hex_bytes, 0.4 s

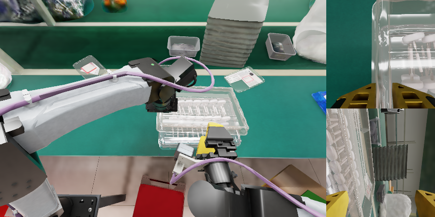R 121 382 135, -3 19 98, 7 -98 20, 66. L -9 449 267, -1 93 37, 100 3 -3, 12. Camera 560, 0 87 49, 100 0 0

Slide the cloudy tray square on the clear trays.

8009176D39C68098153A56CC7FA84E8058EB7E1FFF
